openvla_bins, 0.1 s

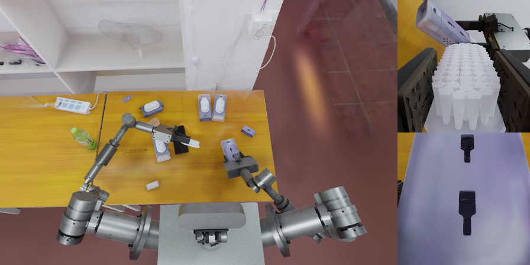R 179 126 1205, -15 -32 94, 97 -23 8, 75. L -57 37 1169, 96 28 6, -2 26 -97, 33. Camera 1248, -1 -41 -91

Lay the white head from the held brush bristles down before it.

136 134 130 129 136 149 230 128 133 129 107 121 126 95
